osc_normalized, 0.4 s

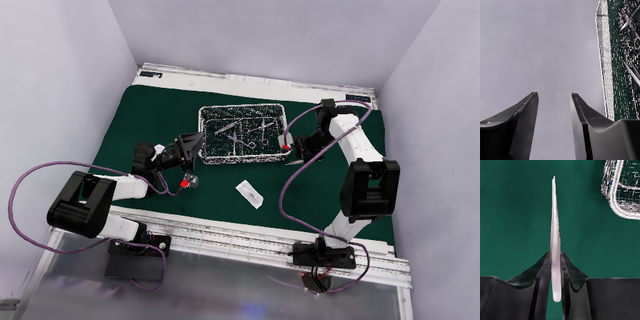R 301 -241 117, -6 40 -92, 98 21 3, 8. L 320 120 188, 44 -90 -2, -2 1 -100, 33. Camera -159 -41 932, 48 3 -88, 6 -100 0

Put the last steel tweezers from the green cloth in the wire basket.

[0.221, 0.235, 0.013, -0.003, -0.011, 0.033, 1.00, 0.000, 0.000, 0.000, 0.000, 0.000, 0.000, 0.21]
